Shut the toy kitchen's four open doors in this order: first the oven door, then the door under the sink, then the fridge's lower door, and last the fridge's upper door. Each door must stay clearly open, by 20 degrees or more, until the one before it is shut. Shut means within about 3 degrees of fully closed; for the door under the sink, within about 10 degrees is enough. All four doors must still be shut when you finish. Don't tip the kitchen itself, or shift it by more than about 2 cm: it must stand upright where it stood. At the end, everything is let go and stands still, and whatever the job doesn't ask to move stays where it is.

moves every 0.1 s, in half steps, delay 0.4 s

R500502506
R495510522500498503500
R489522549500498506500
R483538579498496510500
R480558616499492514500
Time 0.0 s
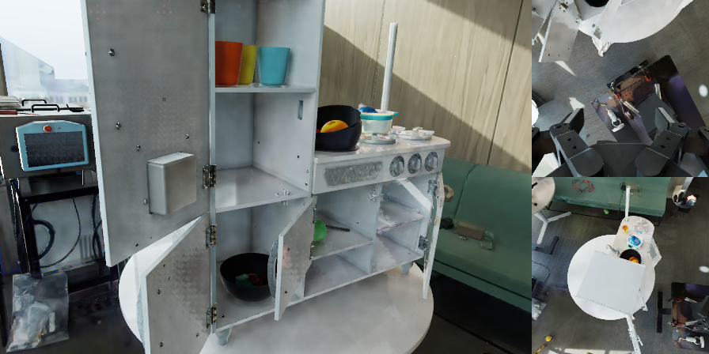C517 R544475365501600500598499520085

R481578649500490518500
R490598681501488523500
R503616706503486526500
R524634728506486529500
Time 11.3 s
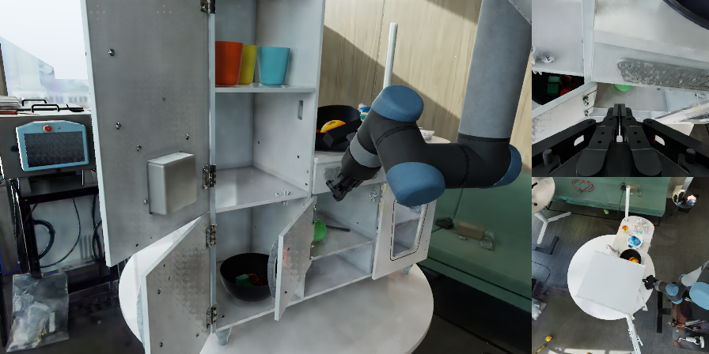C517 R539569445483577562578473556001

R441480417506474485499
R465486449505484491499
R482492473503492495499
R493496488
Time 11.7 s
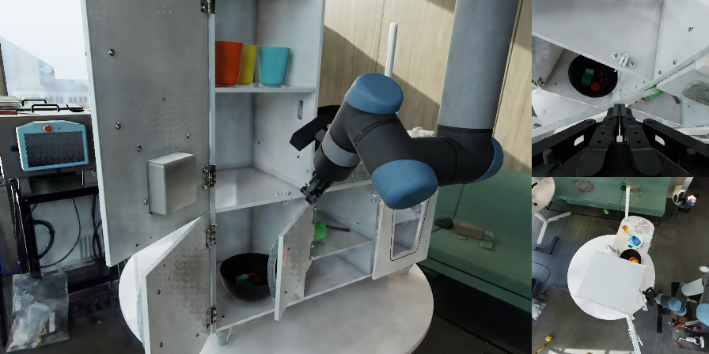C517 R523565427480577561562462569001

R496498495
hold
hold
hold
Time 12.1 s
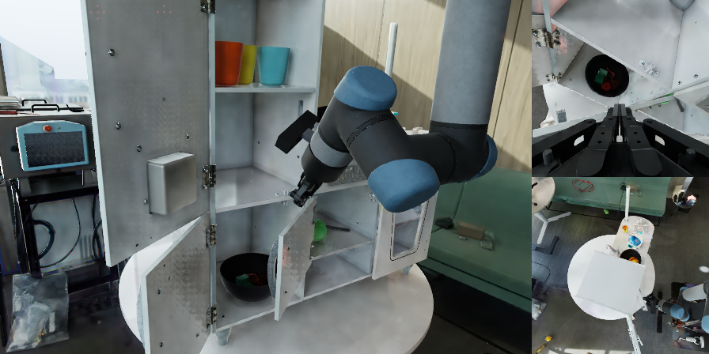C517 R519564421478577561556459572001

hold
hold
R491504505492512499499
R481508508485524497499
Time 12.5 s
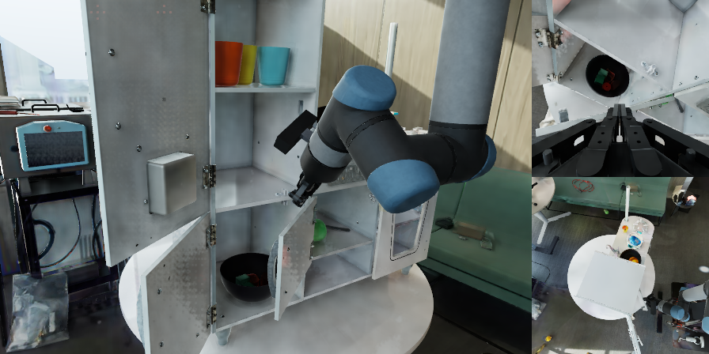C517 R519564421479576561555458572001

R472512510478534495499
R466516513475540495499
R465520514478540495499
R464524517479538497499
R466526515482534497499
R473532515486526499499
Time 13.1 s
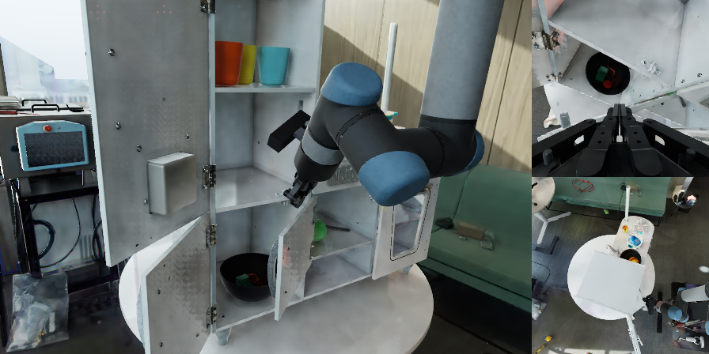C517 R516565421485580558562462569001

R480536514490518498499
R486542512494512500499
R491546511496508498499
R494544508497506500499
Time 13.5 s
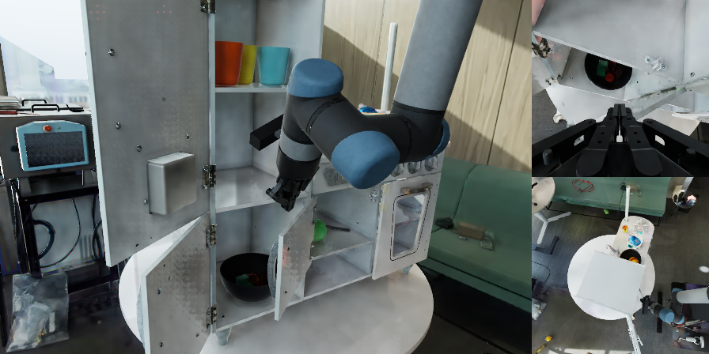C517 R512568423495585552571467562001

R498538507
R503528503
R506520500
R517512496
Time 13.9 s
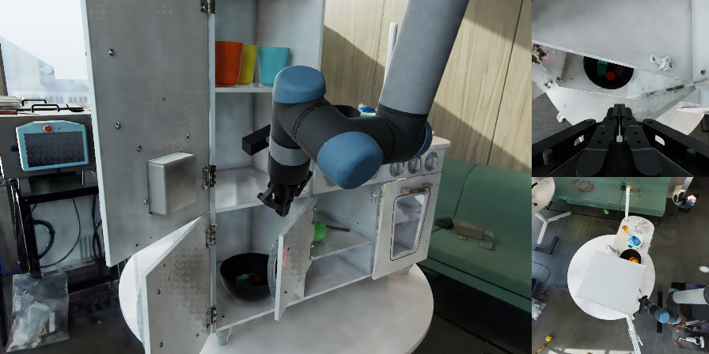C517 R511572425498586550574468559001

R528508492
R538506489
R544504487
R546504490
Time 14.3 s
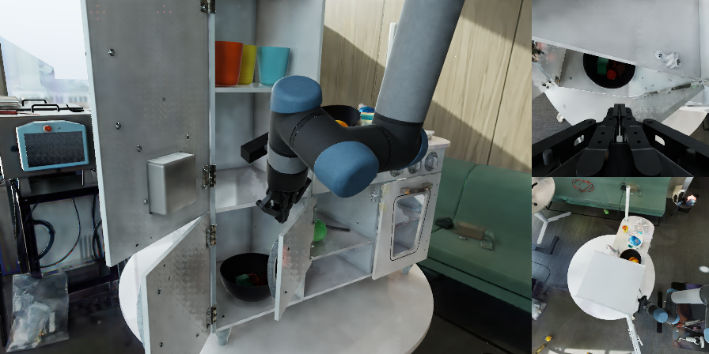C517 R511575425498587550574468558001

R549502493
R549500496
R550500497
R548500499
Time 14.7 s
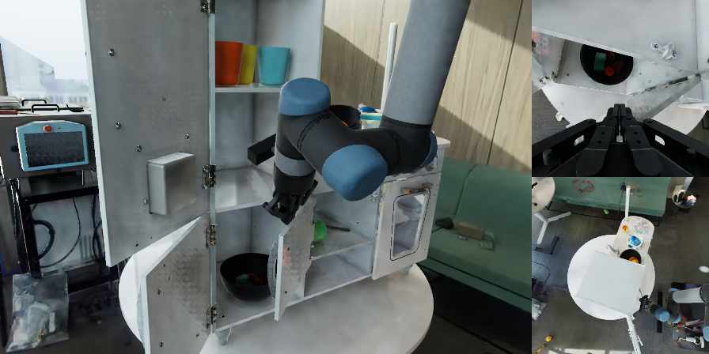C517 R515575424498587550575468558001

R551500502501500502499
R551500504
R550500507
R550502507503500500499
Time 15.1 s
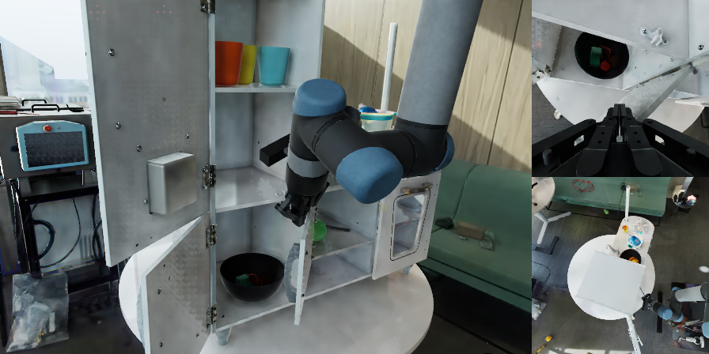C517 R521576423498587550575468558001

R550504507
R550504507
R550504510
R548504514502500499499
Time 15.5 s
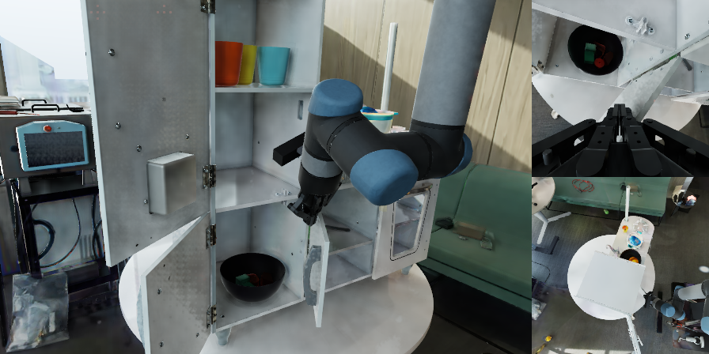C517 R527575424498586551575467558001

R548504514
R548506517503500500499
R548506517
R548506517
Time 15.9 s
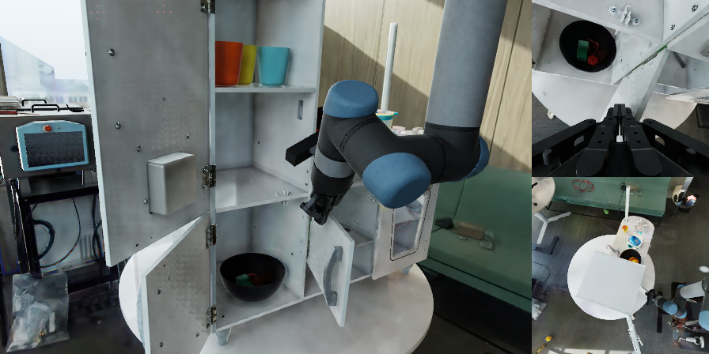C517 R532575425498585552575467558001

R545504517503502500499
R545504520
R544506521503500500499
R545506522506500500499
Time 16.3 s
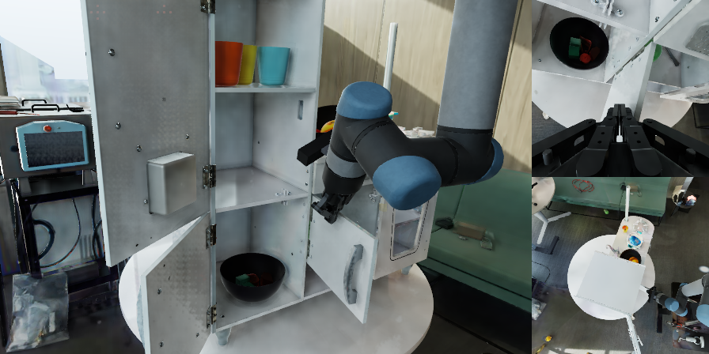C517 R538575428498585553574466557001

R545506522
R543506524506498500499
R540506526506496500499
R540508529508494501499
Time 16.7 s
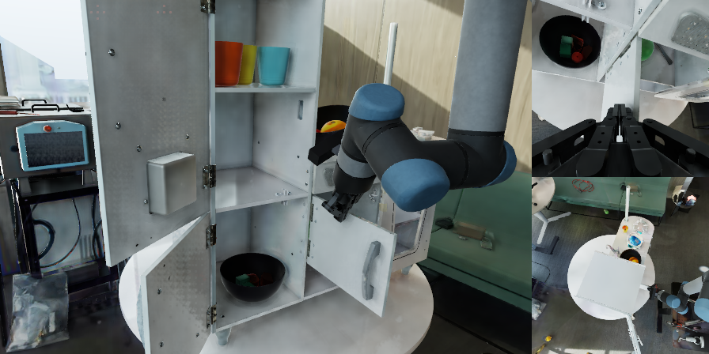C517 R543575430498584555575465556001

R537508532511492501499
R537508532511490501499
R535508533513490503499
R532510535514490501499
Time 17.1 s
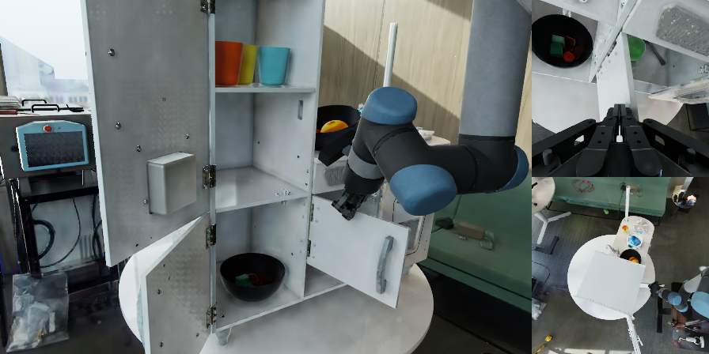C517 R548575434498582557574463556001

R529510538514488501499
R528510542515488503499
R526510543515486503499
R525510542515486503499
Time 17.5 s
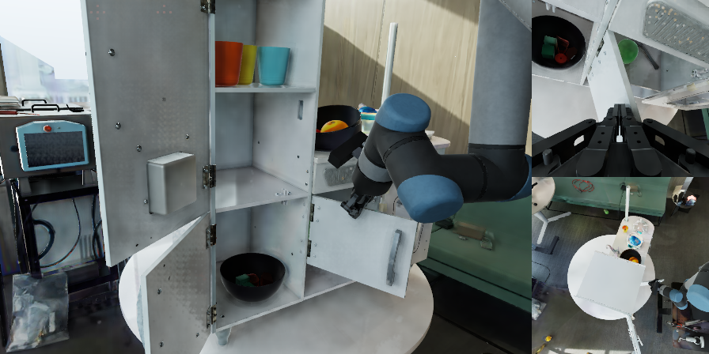C517 R552576437495579561572460557001

R523510543515486503499
R522510544515486503499
R520508546517484504499
R520508546517484504499
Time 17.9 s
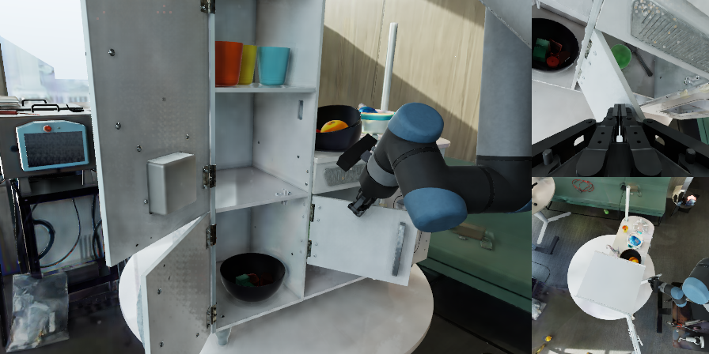C517 R555576442491575566569457558001

R519508544517484504499
R517510546517484504499
R517510546517484504499
R516510547517484504499
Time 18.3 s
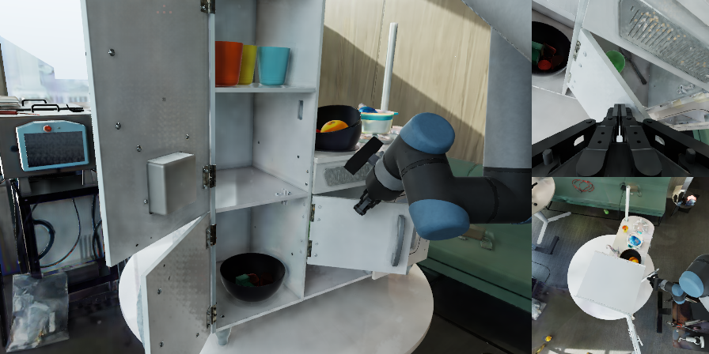C517 R557577448486570570566454559001

R515510545514484504499
R510508546514484504499
R506508547511486504499
R503506547511486504499
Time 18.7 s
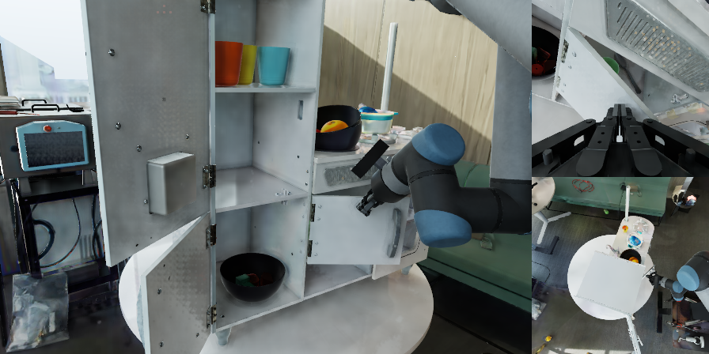C517 R559578453480564574563451560001

R501506538508490504499
R500506528505494503499
R498506525504494502499
R495506525504496502499
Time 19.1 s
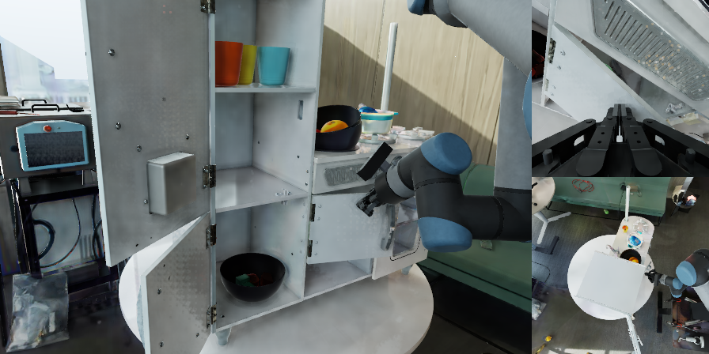C517 R560578459474560576560448561001

R494506524
R492506522
R493506516
R493506511
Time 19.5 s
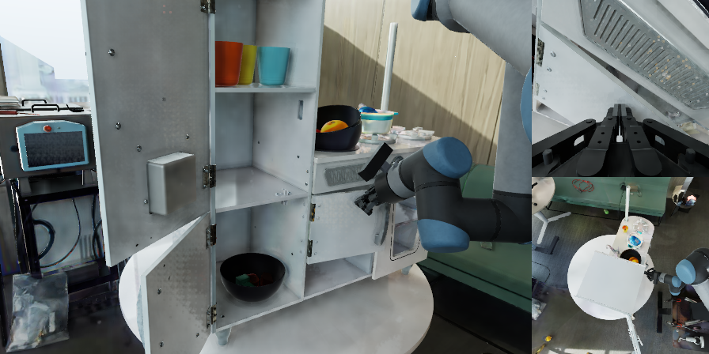C517 R560578463471557577558447561001

R500500500
R507494489
R508488478493506501499
R508480469487514497499
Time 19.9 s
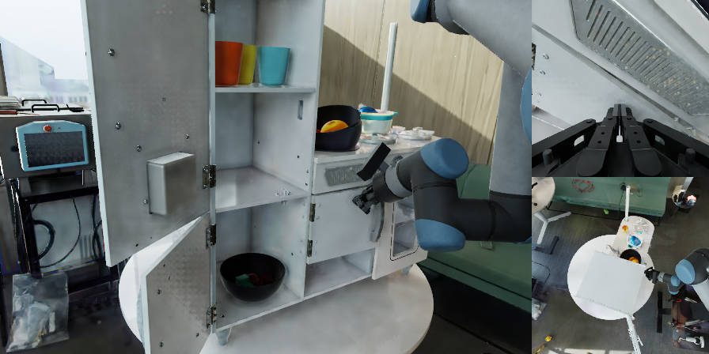C517 R559578465470556577558446561001

R507476465481520495499
R506474464476526494499
R505472459474528493499
R503472461474530493499
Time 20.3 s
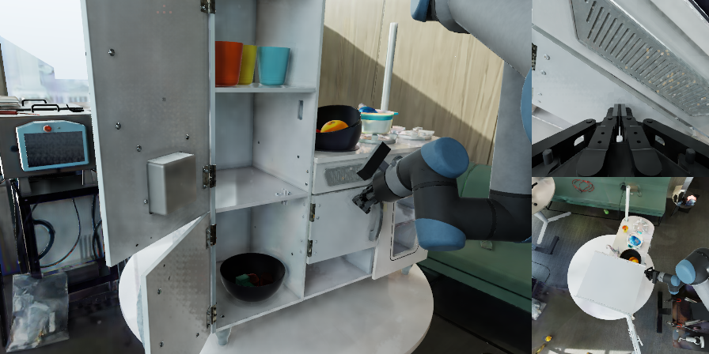C517 R560577464471557577558447561001

R503474461475528495499
R503476463478526495499
R502482472482520497499
R502488480489514499499
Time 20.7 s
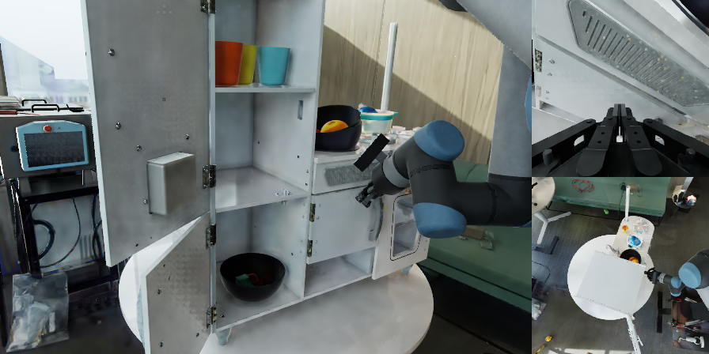C517 R560574460481565574563451560001

R501494489494508500499
R500498494
hold
hold
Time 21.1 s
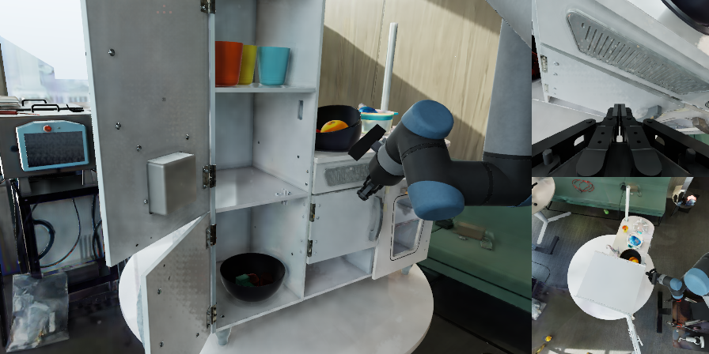C517 R561571456489571569568455557001

hold
hold
R492500496
R464502488497496500499
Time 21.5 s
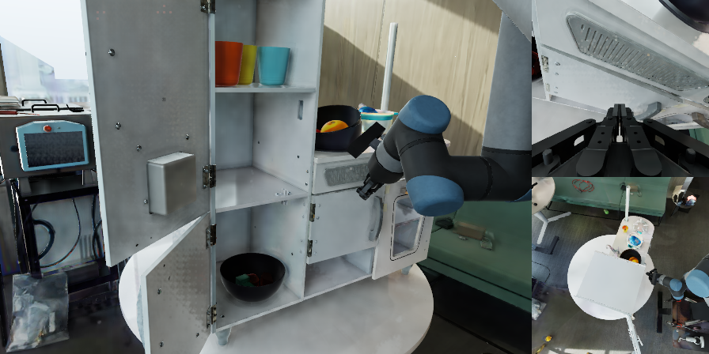C517 R561571455491572569569455556001

R424502475496492498499
R376504458495488497499
R325502435493484495499
R284502407495480494499
R247498376496476493499
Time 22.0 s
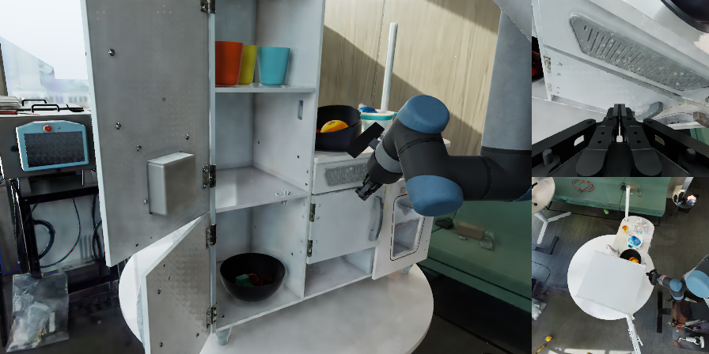C517 R559571454490573568569456557001

R298498396498480494499
R283494369499478493499
R273490338501474492499
R319490365500480494499
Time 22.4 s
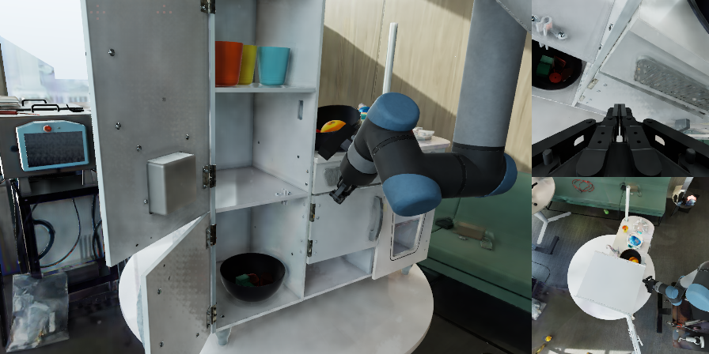C517 R537572446487575565564456563001

R302486329502476493499
R297480299505474493499
R338484335505480496499
R333478304507476496499
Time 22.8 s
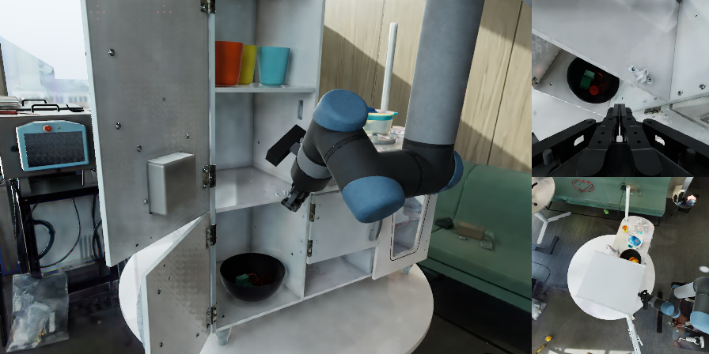C517 R511571429483576563556455569001

R339474283509476495499
R375478326507480496499
R378474308509478498499
R389472303510478499499
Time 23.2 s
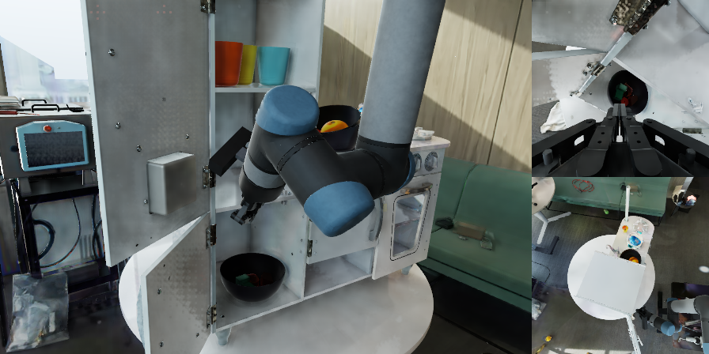C517 R489570408479575562548452573001

R398470301510478499499
R414472316510482499499
R436478355508486501499
R459484404506490500499
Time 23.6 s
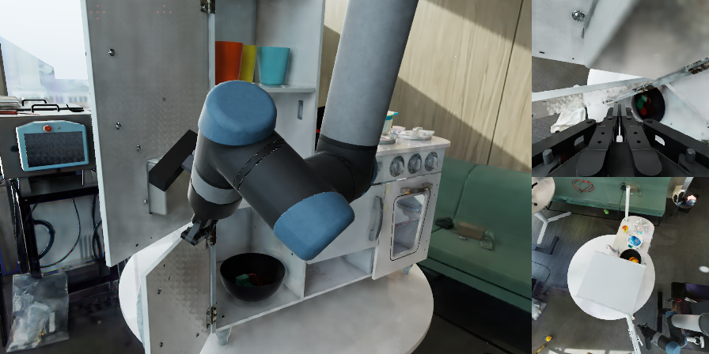C517 R473567385475574563541449576001

R475490445503494500499
R485494473
R493496488
R493496495
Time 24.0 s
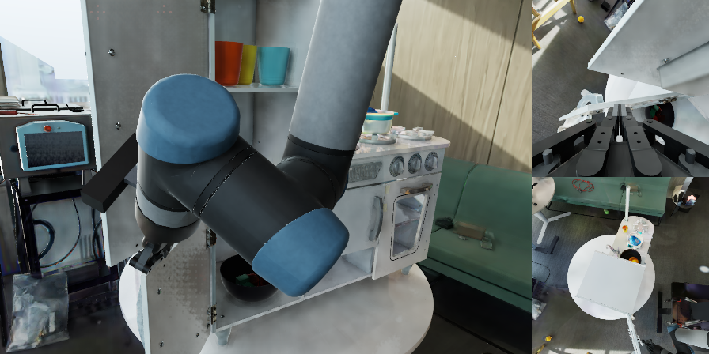C517 R464564364471571563535446577001

R496498498
R496498501
hold
hold
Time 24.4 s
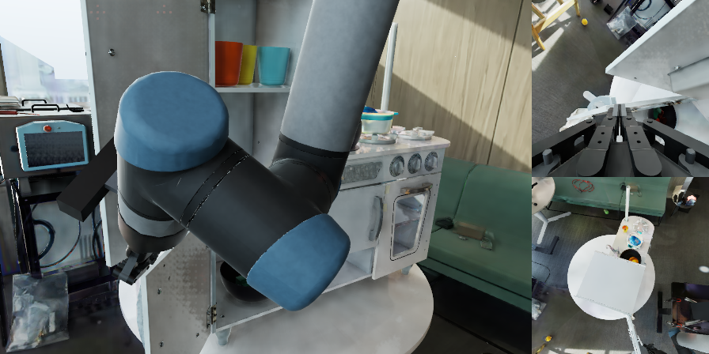C517 R463564361470571563534446577001

hold
hold
hold
hold
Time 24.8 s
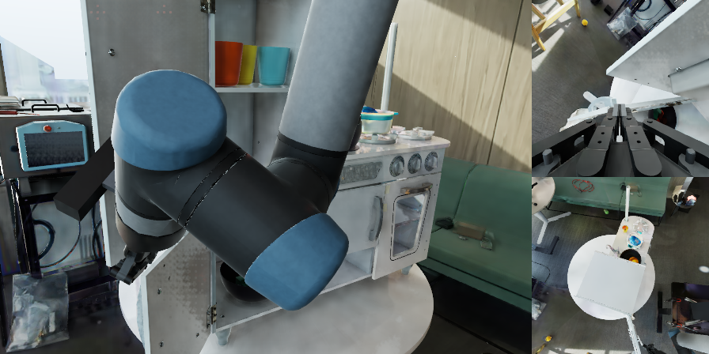C517 R462563361470571563534446577001

R491506502501512502499
R481512503504524502499
R473518505504534502499
R467524504507540502499
R465526506506540500499
R468530509506536500499
R471534512503532500499
R475536513503528500499
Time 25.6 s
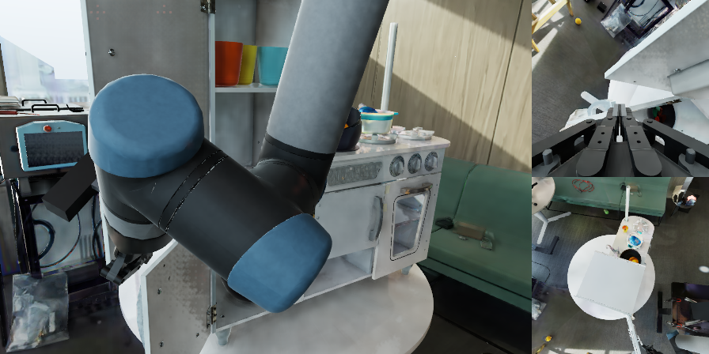C517 R459564361475570567542445572001

R480540517503522500499
R485542520500516500499
R490544522500512500499
R493538519500508500499
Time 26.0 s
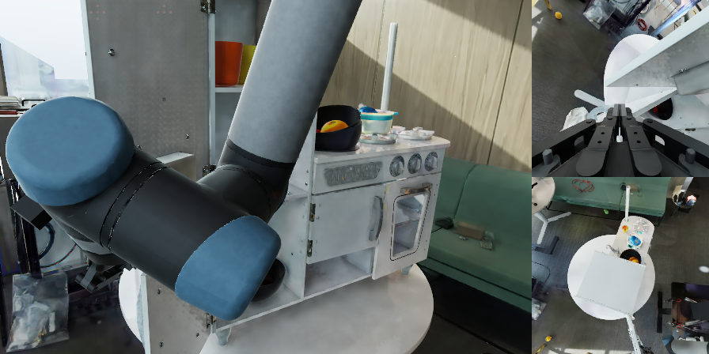C517 R455567363485569571552444564001

R499528514
R505520509
R519512505
R531508503
